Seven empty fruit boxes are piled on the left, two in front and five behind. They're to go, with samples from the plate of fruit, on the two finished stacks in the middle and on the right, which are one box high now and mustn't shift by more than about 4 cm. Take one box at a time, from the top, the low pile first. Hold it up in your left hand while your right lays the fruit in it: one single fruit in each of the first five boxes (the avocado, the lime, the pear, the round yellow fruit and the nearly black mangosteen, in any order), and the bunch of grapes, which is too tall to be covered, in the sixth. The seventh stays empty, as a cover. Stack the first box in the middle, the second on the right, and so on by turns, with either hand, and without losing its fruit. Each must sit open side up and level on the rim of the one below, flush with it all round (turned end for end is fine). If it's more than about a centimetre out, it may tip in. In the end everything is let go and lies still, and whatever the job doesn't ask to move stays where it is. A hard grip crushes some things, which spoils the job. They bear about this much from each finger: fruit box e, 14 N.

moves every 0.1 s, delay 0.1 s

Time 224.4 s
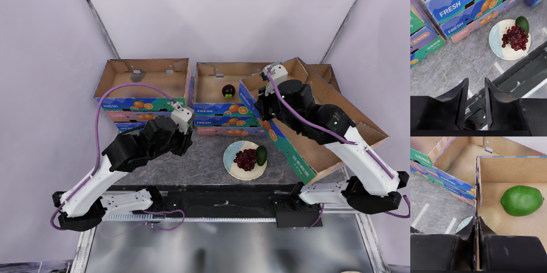C561 R539639359461544581590500543004 L481657336548560565581500441025

R508492537503505503497 L512498528501500497500
R507491537503504503497 L513496529502500497500
R508491538503504503497 L512494531502500496500
R514491545504506503497 L509492537503498496500
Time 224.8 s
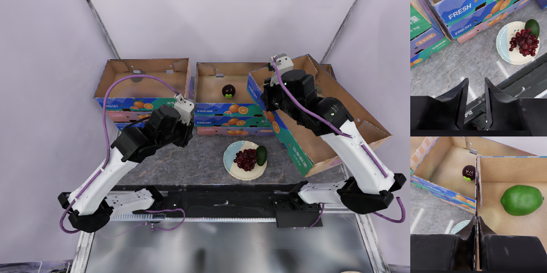C561 R546640369471545584594500533004 L480660345542563565584500446025

R510492539504505503497 L509490531503498495500
R509491540504504503497 L510491532503499496500
R509490542504504503497 L510491533503499496500
R515490550504506503497 L507491540503497496500
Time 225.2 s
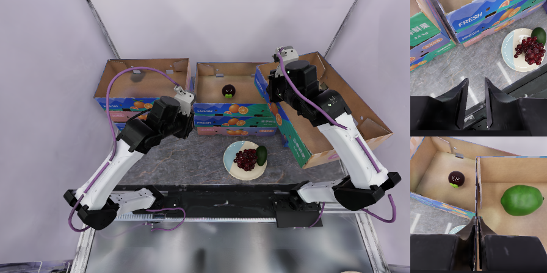C561 R553640378478545586597500524004 L479660354538564567587500451025

R509491540505504503497 L508493532503498496500
R511493537505502503497 L508493532503498496500
R515491536505502503497 L508492532504498496500
R524492543505504502497 L506491539504496496500
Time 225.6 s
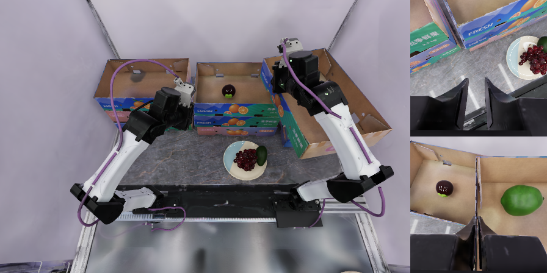C561 R559641387484545588599501517004 L478661362534564569590500456025

R519493539504504502497 L507493534504498497500
R516494540504502501497 L506495535503497497500
R516493541505502502497 L505494537504497497500
R522492546506503502497 L503493542504495497500
